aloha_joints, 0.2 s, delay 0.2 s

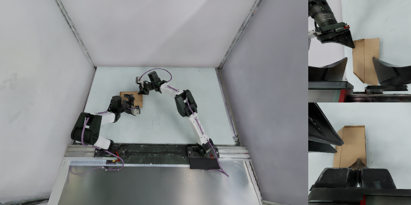R joints 35 144 116 -13 -48 -33, 436 138 69, -1 90 -44, 100 1 1, 0. L joints -12 86 26 28 29 81, 355 177 80, 63 -63 -46, -59 0 -80, 88. Camera -179 2 985, 50 2 -87, 1 -100 -1
[-0.215, 1.498, 0.447, 0.490, 0.506, 1.422, 0.99, 0.606, 2.511, 2.027, -0.221, -0.836, -0.567, 0.00]

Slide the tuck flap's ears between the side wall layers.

[-0.212, 1.547, 0.455, 0.537, 0.508, 1.426, 1.00, 0.608, 2.513, 2.032, -0.245, -0.834, -0.566, 0.00]
